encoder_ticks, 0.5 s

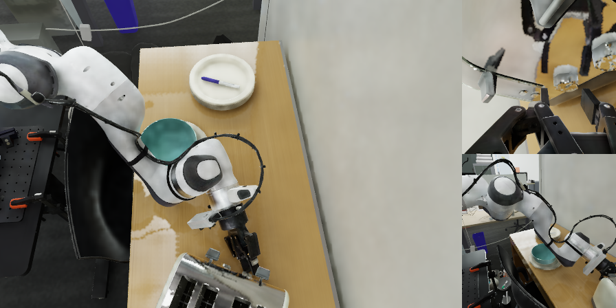R joints 14 81 -42 -69 -56 147 20, 757 -327 52, 29 -89 -35, -41 22 -89, 42. Camera 692 -448 930, 4 46 -89, 100 -7 1
2207,2970,1568,1262,1416,3722,2279,42

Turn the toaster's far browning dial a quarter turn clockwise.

2046,2884,1784,1346,1549,3616,1789,42
